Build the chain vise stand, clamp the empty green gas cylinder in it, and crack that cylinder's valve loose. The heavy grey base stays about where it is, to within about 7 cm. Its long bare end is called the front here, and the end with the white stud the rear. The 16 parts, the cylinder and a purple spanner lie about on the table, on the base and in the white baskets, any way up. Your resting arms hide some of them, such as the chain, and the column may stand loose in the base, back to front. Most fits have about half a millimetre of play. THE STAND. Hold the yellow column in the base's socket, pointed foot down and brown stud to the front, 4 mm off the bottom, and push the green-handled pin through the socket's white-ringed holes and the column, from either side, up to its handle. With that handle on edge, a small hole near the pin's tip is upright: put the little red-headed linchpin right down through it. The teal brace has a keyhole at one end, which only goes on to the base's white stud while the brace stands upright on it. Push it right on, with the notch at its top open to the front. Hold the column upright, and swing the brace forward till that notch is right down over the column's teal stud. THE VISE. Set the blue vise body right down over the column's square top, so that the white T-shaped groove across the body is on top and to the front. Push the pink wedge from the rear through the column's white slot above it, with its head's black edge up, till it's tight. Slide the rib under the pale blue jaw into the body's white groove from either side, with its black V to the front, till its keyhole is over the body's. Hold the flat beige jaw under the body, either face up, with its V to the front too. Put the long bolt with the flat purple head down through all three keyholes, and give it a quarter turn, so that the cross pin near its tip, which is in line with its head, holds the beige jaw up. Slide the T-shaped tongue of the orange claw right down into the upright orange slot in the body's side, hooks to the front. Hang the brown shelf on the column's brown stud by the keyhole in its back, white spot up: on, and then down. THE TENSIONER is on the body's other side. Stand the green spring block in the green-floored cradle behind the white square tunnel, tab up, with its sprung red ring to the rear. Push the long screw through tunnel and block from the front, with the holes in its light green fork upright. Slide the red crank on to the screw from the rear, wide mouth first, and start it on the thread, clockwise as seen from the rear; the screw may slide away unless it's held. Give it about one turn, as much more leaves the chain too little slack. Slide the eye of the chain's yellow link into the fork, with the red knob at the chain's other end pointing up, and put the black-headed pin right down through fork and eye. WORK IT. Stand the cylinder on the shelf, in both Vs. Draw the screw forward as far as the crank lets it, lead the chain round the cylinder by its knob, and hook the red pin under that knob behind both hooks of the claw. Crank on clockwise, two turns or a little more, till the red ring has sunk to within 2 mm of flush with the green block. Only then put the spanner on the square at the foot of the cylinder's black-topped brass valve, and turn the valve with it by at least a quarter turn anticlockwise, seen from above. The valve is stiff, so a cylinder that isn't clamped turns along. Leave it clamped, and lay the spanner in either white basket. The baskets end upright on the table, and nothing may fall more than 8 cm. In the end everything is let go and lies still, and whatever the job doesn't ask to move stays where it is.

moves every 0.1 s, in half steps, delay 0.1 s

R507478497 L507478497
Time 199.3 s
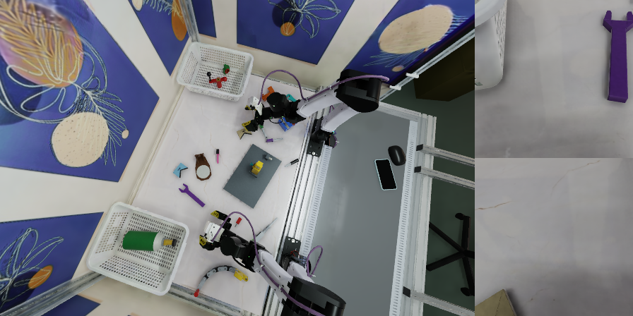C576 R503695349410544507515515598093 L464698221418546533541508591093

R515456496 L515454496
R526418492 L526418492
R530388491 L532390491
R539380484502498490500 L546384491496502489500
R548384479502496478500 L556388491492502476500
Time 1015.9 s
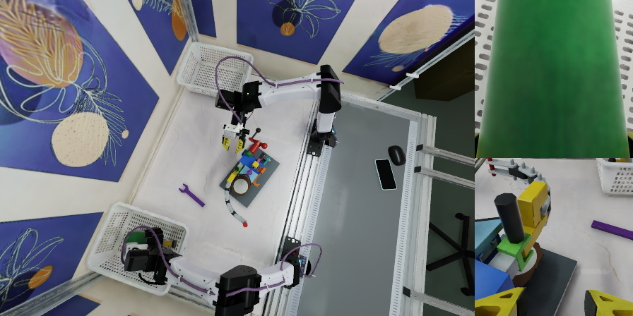C576 R492664294480538410403502523031 L403698202438578509501490599076

L506322501504496513490
L508352499504496513490
L526334500505492509490
L520346499506492513490
L511350498505492517490
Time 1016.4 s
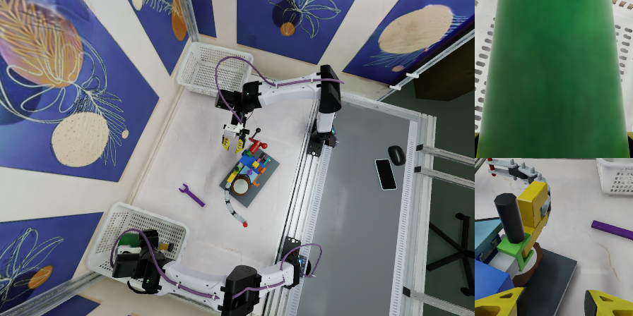C576 R492664294480538410403502523031 L405688202443582508500490600076

L534336504510486514490
L534342504510486514490
L524348504509488518490
L512354504506492523490
L535330508509486518490
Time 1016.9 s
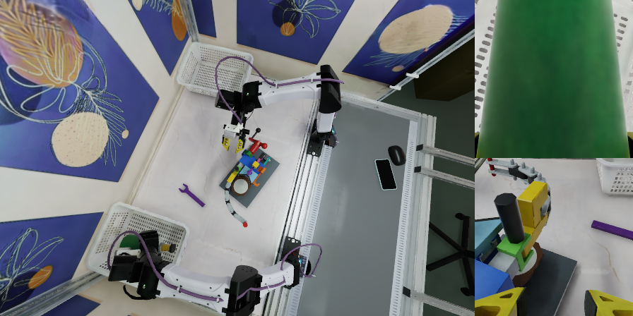C576 R492664294480538410403502523031 L410683202448585508496488599076

L534332505509486518490
L527338506509488520490
L518356503506492523490
L541362511512490514490
L564358519519488507490
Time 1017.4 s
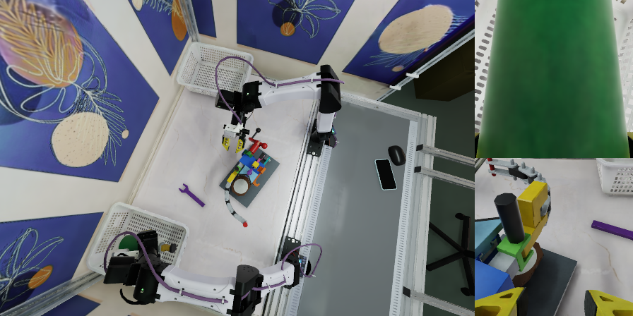C576 R492664294480538410403502523031 L413677204451587508492486599076

L558356518519488509490
L542354515516492517490
L524360514515494523490
L536364518517494517490
L562370532527492506490
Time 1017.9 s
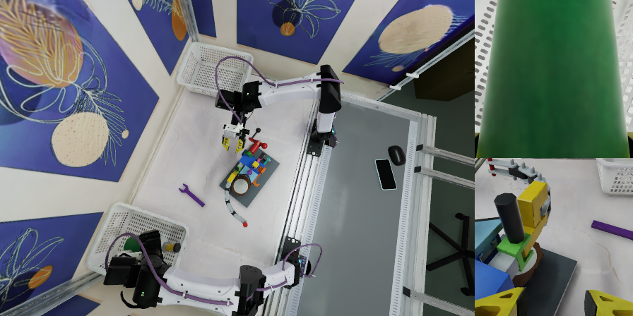C576 R492664294480538410403502523031 L419674204456589508486484598076

L558372532527492508490
L574374543534492504490
L565378539530494505490
L580390543537492498490
L594404548542490489490
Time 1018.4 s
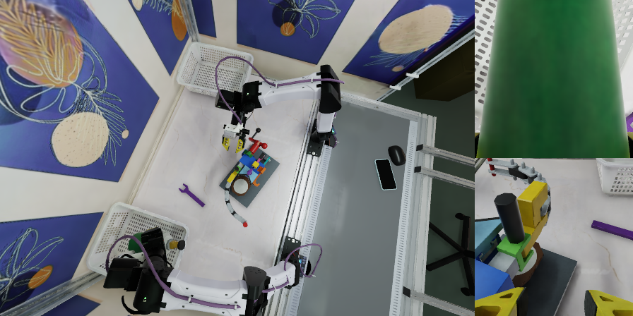C576 R492664294480538410403502523031 L425668209460590516481475595076

L604412547549486484490
L610414548552484478490
L611414542551480476490
L607414538551478476490
L607418530547474473490
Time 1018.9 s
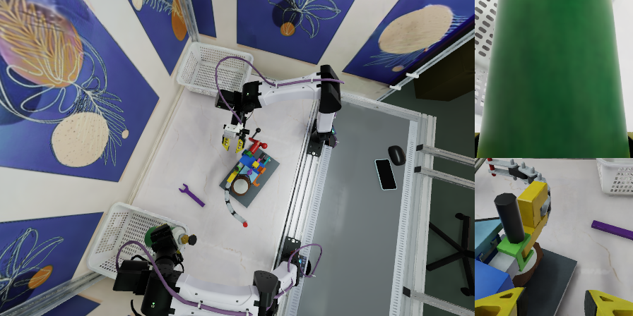C576 R492664294480538410403502523031 L439666215473591532467460586076

L608422524545472471490
L603424513544468469490
L600430506542466466490
L597434500540464464490
L598440498536464463490
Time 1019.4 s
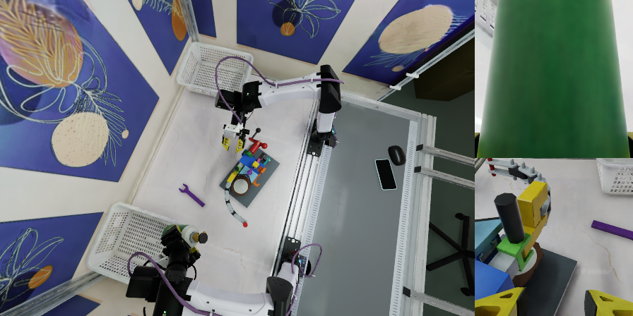C576 R492664294480538410403502523031 L452665216484589544445455570076

L598444498535462461490
L600452498533462457490
L596466495534462453490
L598478496533464449490
L598490494531464444490
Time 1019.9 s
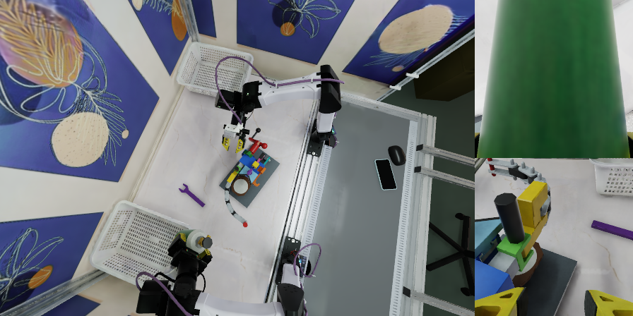C576 R492664294480538410403502523031 L461665212489585551424460551076

L592490497531464446490
L590500494529464446490
L591514490528464442490
L591532490524464439490
L589548490523464435490
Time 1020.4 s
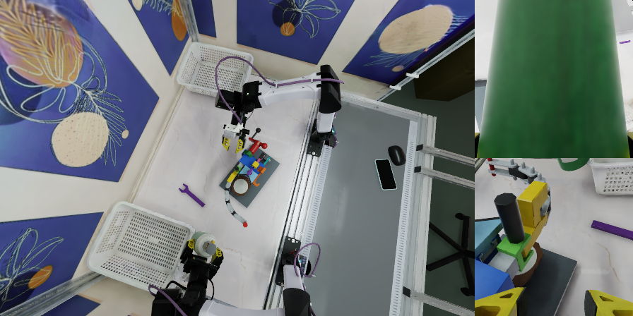C576 R492664294480538410403502523031 L470669210497578563409472531076

L572540492513472445490
L559538487508476453490
L542522493510478465490
L540514502515480468490
L538504506517484472490
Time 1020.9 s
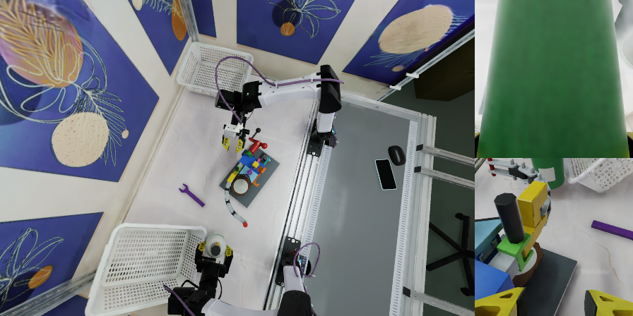C576 R492664294480538410403502523031 L479681206507575566402493518076

L533498509516486476490
L528492513515488480490
L528490515515490480490
L528488515517490481490
L530488515517490481490
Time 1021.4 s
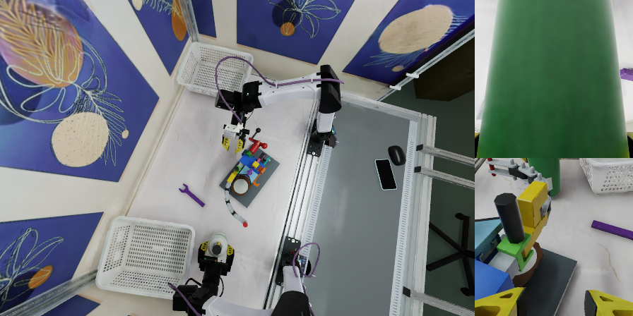C576 R492664294480538410403502523031 L480687206507575566401496516076

L530486515517490481490
L530484515517490481490
L528478515517490481490
L528474515517490481490
L530474517515490480490
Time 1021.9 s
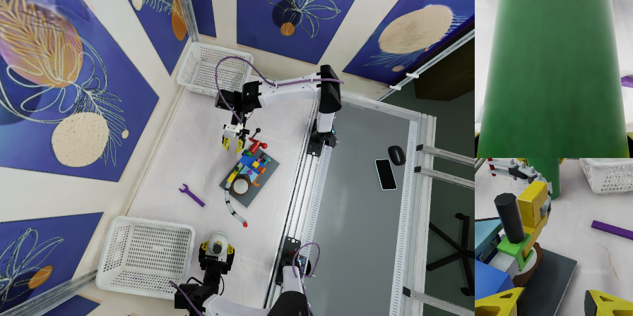C576 R492664294480538410403502523031 L480690205507575566401496515076

L530474517515490480490
L530474517515492480490
L530474517515492482490
L528474517515494484490
L526476514513496484490
L520476511510498487490
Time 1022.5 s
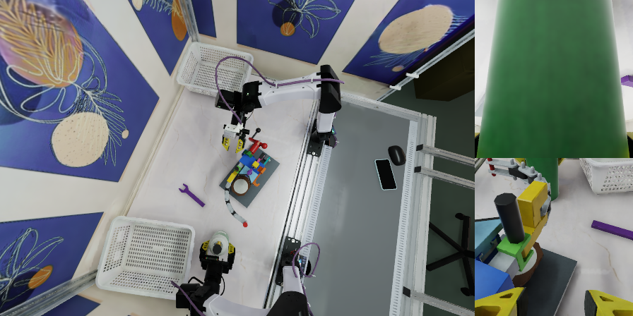C576 R492664294480538410403502523031 L481690206508572569401499512076

L517480507506498491490
L512484504503500494490
L506488501
L502490498
L498492498
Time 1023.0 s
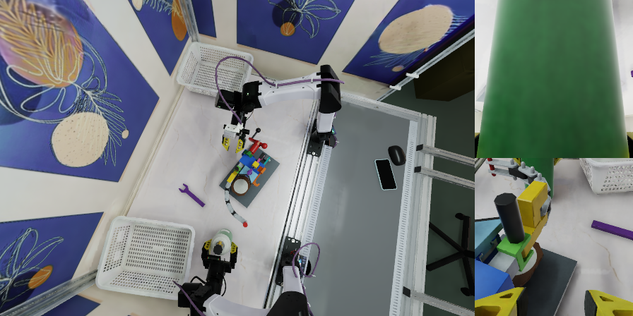C576 R492664294480538410403502523031 L484688208512569572401505511076

L494492497
L494492499
L494494499
L496496499
hold
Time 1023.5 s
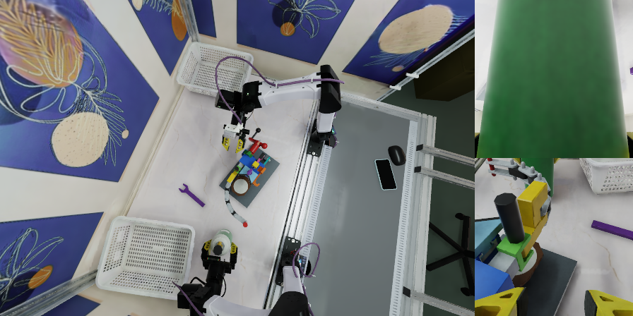C576 R492664294480538410403502523031 L484687207511569572401505511076

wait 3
L502508500
L504514501502500500490
L506520501
L506524501
L506530501
L504532501504498503490
L502532500
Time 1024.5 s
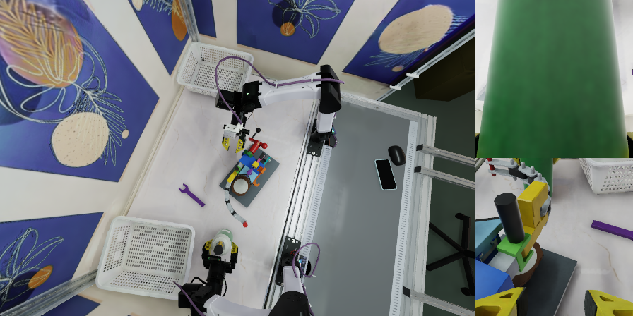C576 R492664294480538410403502523031 L484688207511569572401505511076

L500528500
L496520501
L496518501
L498516502
L500516502
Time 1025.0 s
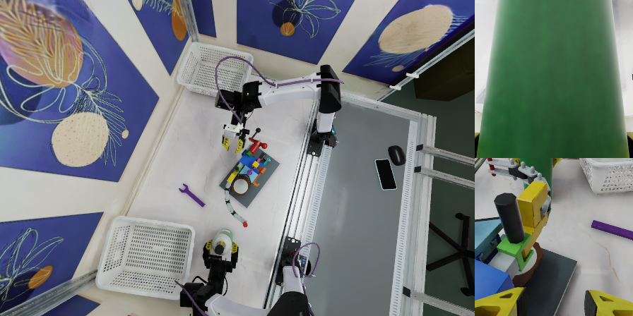C576 R492664294480538410403502523031 L485690207511569572401504510076

L500516502
L500514502
L498510500
L498508500
L500508500
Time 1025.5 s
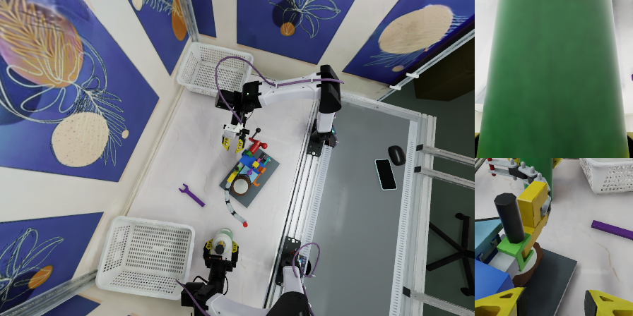C576 R492664294480538410403502523031 L484691208509568573401503510076

L500508500
L500508500
L500508498
L500508498
L500508498
L500506498
L500506498
L500506498
L500506498
L500506498
L500506498
L500506498
L500506498
L500506498
L500506498
L500502500
L502500500500498498490
L502500500500498498518
L500500500500498498518
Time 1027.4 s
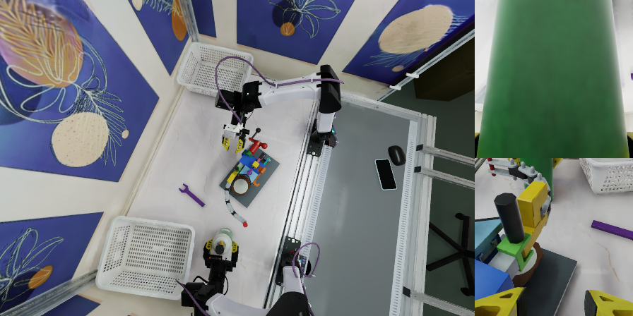C576 R492664294480538410403502523031 L484691208509567573401503510076

L500500500500498498517
hold
L504498499
L504498499
L504486490497496504500
L501474482497492508500
L500464474496490513500
